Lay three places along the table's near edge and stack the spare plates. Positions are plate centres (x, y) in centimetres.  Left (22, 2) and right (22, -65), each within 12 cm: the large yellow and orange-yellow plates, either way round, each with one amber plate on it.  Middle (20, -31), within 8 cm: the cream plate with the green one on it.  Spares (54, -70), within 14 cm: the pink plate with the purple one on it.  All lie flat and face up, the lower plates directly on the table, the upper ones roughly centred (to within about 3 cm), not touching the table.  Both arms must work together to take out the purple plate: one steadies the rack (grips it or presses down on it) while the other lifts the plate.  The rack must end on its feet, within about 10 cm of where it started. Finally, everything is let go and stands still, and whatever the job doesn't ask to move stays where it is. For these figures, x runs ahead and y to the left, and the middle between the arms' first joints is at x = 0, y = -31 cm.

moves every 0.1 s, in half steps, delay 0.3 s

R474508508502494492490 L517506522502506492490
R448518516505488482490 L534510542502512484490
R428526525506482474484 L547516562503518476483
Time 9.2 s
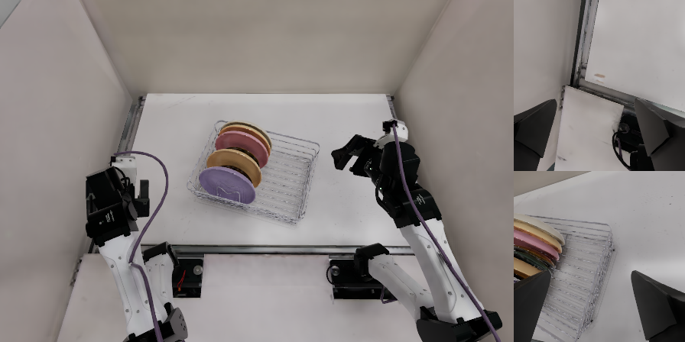C561 R564668359481539590592538503087 L406685325456571554589539522088

R427528535509484467490 L550516570504516471489
R436522541514488467484 L550510575509514470483
R437512543518490466490 L554504579513514469489
R436510541519488468483 L558498586516516467483
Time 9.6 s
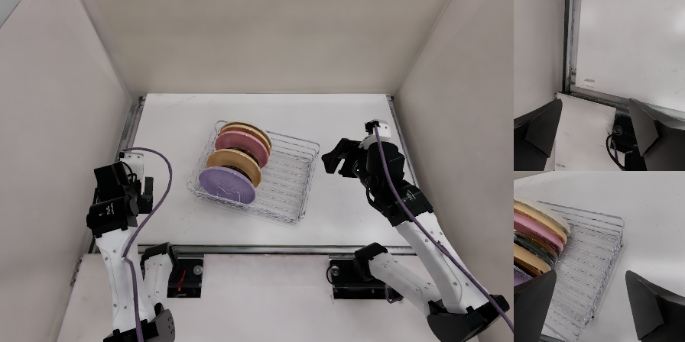C561 R557671359474541587593534511075 L410687329463575556593535514075

R436506541520488469489 L559496588516518467489
R434504542521488471483 L559494588518518466483
R432502542521486471490 L561492589518520466489
R427496542523484473490 L563490590520520465489
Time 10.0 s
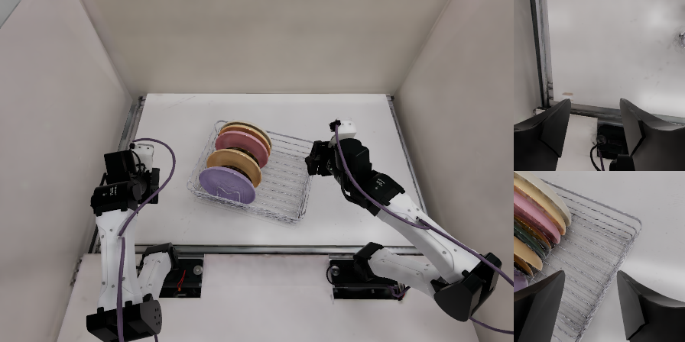C561 R544679364472546584596517522056 L417691338479580556597522505055

R425490543523484473500 L564486592520520465495
R422480546525484476500 L567486592520522465500
R418474546525482476500 L566484593520522465500
R443466536523490487500 L550480570520516472500
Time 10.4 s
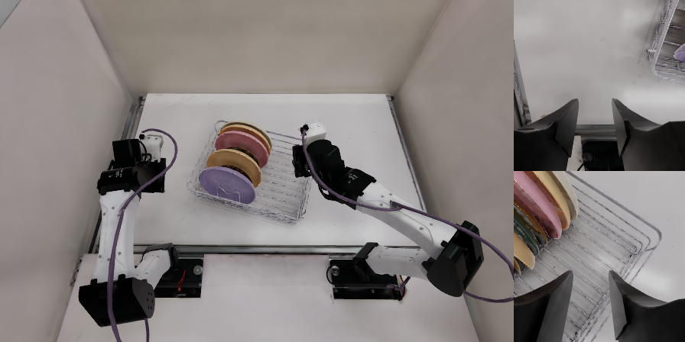C561 R533687367471549582594500533039 L424695348496582556600507497037

R449466535520490487500 L547478565519514475500
R455468533521492488500 L546476561519514475500
R449470535518490488500 L546480561516516474500
R459472528516492492500 L536482550514512478500
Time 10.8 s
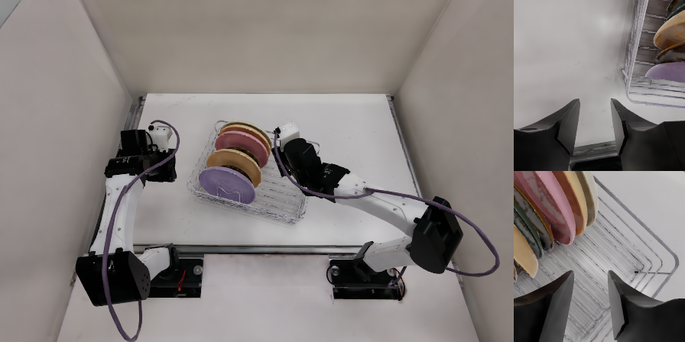C561 R521692371469551580588484544037 L432698359513581558599492488034

R467474527514494493500 L531480542514512481500
R472468526515494494500 L529478539517512482500
R469468529515494494500 L528482534515512483500
R469472526514494495500 L525484534512512482500
